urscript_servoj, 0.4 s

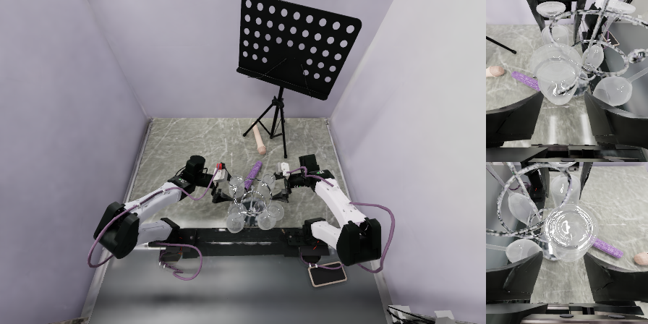R joints 10 62 39 -41 -68 -61, 174 -130 170, 0 94 -35, 100 0 0, 84. L joints -33 68 33 2 58 26, 171 39 172, -7 -96 -27, -100 7 1, 84. Camera -187 9 969, 53 -2 -85, -1 -100 2
servoj([0.1722, 1.0805, 0.6864, -0.7238, -1.1892, -1.0653]) # right
rq_move(0) # right
servoj([-0.5777, 1.1797, 0.5794, 0.0420, 1.0164, 0.4538]) # left
rq_move(0) # left

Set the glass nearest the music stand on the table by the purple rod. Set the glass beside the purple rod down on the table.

servoj([0.2603, 1.0743, 0.5984, -0.3860, -1.1015, -0.7704]) # right
servoj([-0.6520, 1.2403, 0.5347, 0.2479, 0.8855, 0.3370]) # left
